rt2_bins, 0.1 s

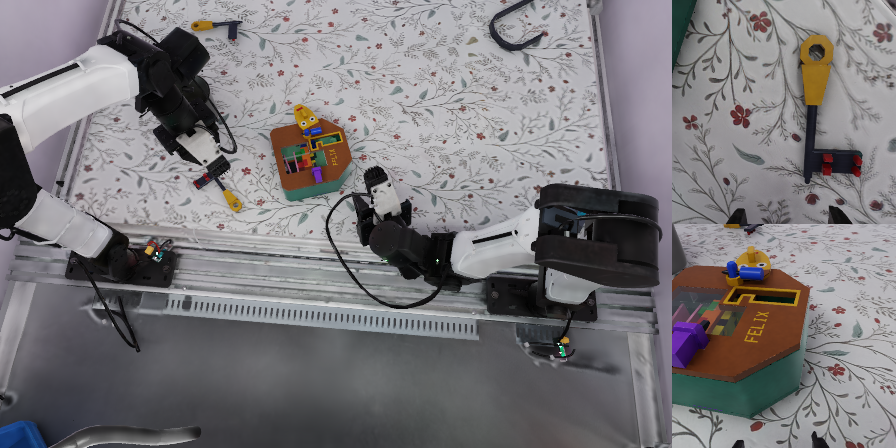R 165 -53 66, 79 49 -37, 51 -86 -4, 32. L 214 249 91, -11 -22 -97, -69 72 -8, 39. Camera -154 -21 854, 31 2 -95, 8 -100 1

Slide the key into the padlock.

0 128 128 128 128 128 128 165 127 128 126 128 128 127 147
